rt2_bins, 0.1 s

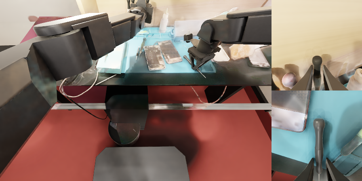R 570 -238 16, -8 -5 -100, 44 -90 1, 22. L 865 -35 118, 93 -37 -8, -37 -93 -2, 19. Base. Camera 219 26 419, 50 0 -86, -1 -100 -1

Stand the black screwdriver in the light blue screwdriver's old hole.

0 128 128 128 128 128 128 226 128 128 128 128 128 128 223 128 128 128
